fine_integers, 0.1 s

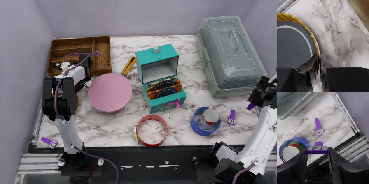R 183 -428 261, 53 -36 -77, -55 -84 1, 37. L 368 399 35, 14 71 -68, 84 -45 -30, 3. Camera -156 38 956, 48 0 -88, -1 -100 -1
18300,-42826,26120,26589,-7926,9645,3740,36838,39913,3497,-21507,-11184,-6540,305

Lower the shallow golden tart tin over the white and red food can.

18302,-42829,26145,26589,-7918,9645,0,36517,39872,8189,-21513,-11116,-6475,0
